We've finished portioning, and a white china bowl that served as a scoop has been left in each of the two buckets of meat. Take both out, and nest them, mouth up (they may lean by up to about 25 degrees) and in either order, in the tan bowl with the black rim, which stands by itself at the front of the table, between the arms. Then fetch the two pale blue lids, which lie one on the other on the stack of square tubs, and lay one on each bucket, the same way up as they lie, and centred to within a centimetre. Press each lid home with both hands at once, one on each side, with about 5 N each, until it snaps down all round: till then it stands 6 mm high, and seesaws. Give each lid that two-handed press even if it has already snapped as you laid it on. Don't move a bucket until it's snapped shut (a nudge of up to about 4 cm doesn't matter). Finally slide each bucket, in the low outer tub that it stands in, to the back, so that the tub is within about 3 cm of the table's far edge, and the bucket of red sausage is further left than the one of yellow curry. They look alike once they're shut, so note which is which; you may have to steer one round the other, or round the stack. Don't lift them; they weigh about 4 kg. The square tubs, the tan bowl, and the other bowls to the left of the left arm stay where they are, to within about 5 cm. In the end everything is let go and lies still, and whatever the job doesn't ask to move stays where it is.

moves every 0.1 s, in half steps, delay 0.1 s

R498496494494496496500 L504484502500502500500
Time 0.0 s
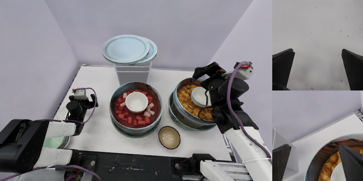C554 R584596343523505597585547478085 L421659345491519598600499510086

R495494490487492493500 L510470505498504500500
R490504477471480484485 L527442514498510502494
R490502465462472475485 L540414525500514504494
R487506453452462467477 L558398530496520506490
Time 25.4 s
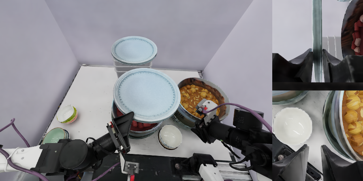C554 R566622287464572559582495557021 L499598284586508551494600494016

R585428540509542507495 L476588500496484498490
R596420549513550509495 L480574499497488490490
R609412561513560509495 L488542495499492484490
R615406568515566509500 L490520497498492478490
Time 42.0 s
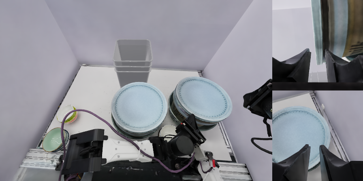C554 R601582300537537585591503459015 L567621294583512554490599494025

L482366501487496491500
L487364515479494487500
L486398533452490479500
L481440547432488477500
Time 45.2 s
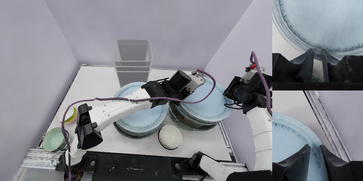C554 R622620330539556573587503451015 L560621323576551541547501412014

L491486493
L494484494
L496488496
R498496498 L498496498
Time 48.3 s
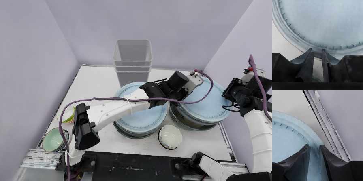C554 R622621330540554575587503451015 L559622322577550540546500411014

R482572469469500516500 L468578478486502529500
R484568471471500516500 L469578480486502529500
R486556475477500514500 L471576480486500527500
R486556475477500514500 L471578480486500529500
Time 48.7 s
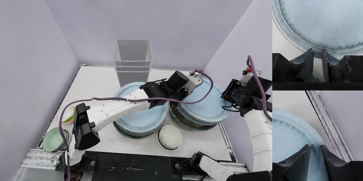C554 R621623329539556573587503451015 L559622322577550540546500411014

R486558477477500514500 L471578480486500529500
R486556477477500514500 L471576480486500529500
R486556475477500512500 L471576482486500527500
R486556475477500512500 L471574482486500527500
R493528488488500505500 L485538491493500513500
R500500500502500498500 L500502500502500500500
R500472500506500498500 L500474500504500496500
R500444500510500495500 L498448498504500494500
R500410500515500491500 L498418498507498487500
R500376502521500488500 L500390500511498481500
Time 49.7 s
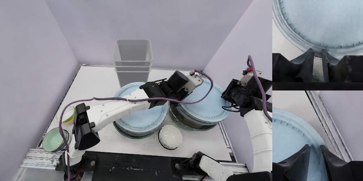C554 R621622329539557573587503451015 L558621322576552539546500411014

R478374500527492486500 L502386502514498475500
R454390495527484486500 L498394504514498475500
R395424483519464491500 L472400500514494475500
R350442478514448493500 L448390498514490473500
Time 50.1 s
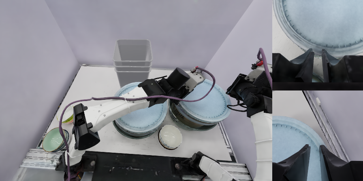C554 R616608328538546580590504456015 L558618321576551540546500411014

R320464473508436497500 L415384494516486473500
R311482467502434498500 L398368499520480469500
R313492465500434500500 L372374505520474469500
R315496465498436498500 L356386510518470469500
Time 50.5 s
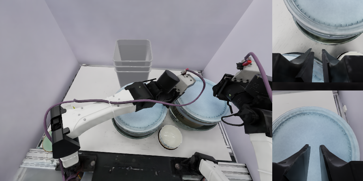C554 R586602324508541591599504490015 L541614317574551544551502414014

R321494464498438498500 L342402509516468471500
R325488464500442498500 L336410507516466473500
R337488467500448500500 L334416506516466475500
R344482471502452502500 L334420504516466477500
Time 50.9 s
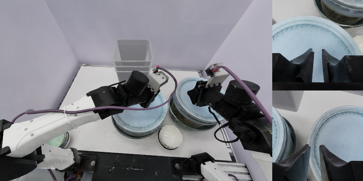C554 R554602317471543585595502531015 L514609315569547556562502422014

R370488479502462502500 L334432502515468481500
R391490488502468504500 L333446498511468485500
R436500498502484504500 L355470496507472491500
R468510506502494504500 L379488494504478496500
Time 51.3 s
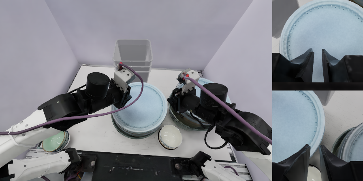C554 R535607312454550574586502552015 L487602314561540568574501433014

R493526511500500502500 L423518495498486500500
R503544510496502500500 L456542499494494504500
R505538510496502500500 L480550499492500505500
R505528512498502502500 L490544501494502502500
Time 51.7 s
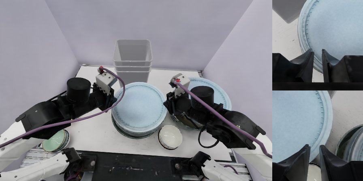C554 R535617311456556570585502552015 L476611313553547570579501439014

R503512514500502504500 L492526503498502500500
R501508512502500504500 L496516504502504498500
R499496512504500504500 L498504506504504496500
R497490512506500506500 L500498506506504496500
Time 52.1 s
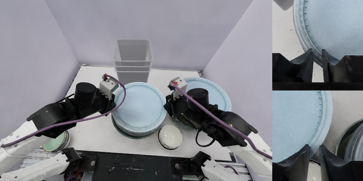C554 R536622311457559568586503551015 L474620312550555567579501439014

R495484512508500505500 L505484508508504493500
R497486510506500504500 L505480508510502493500
R497488508506500504500 L505478510510502493500
R497488508506500504500 L505478510510502493500
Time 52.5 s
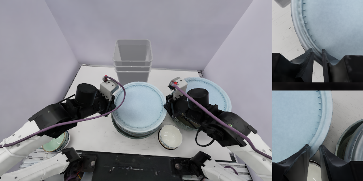C554 R536621312457558569586503551015 L474621312551555566579501439014

R497490508506500504500 L505478510510502493500
R496492506 L505476510510502493500
R498494504 L505476510510500493500
R500494502 L507478508510500493500
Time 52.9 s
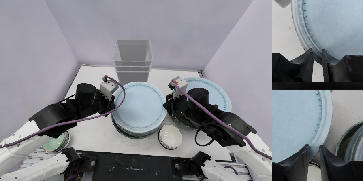C554 R536621313456557570586503551015 L473621313551555566579501438014

R500494502 L506480506508500493500
R500494502 L504486506506500496500
R500496502 L502492504
R502496502
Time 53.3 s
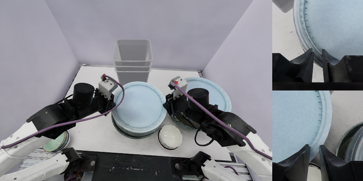C554 R535620313456556570586503551015 L474618313553551568579501438014

hold
hold
hold
hold
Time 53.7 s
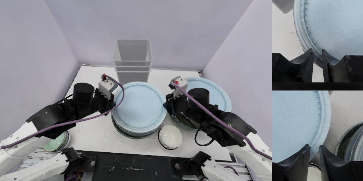C554 R536620313456556571586503551015 L474618314553551568579501438014

R500504500 L500506500
R500510500 L500512500
R500514500 L500518500
R500522498 L500522500
R500522498 L500520498
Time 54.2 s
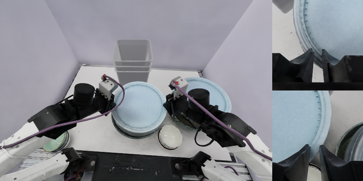C554 R536621313456555571586503551015 L474620314553551568579501438014

R498520500 L500514500
R500522496494500496500 L498516496498500500500
R502526494492498495500 L495518492494500504500
R503532488487498493500 L491526489490500507500
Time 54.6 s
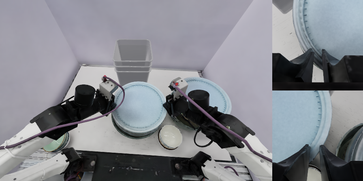C554 R536621313456554572586503551015 L474621314553550569579501438014

R507538483485498491500 L489532485487500509500
R511546479481498489500 L486542479483502511500
R512554473477498488500 L482550475481502515500
R514560471475498486500 L480556471479502516500
R516564467473498484500 L478560469477502518500
R516560467473500486500 L478560469477500518500
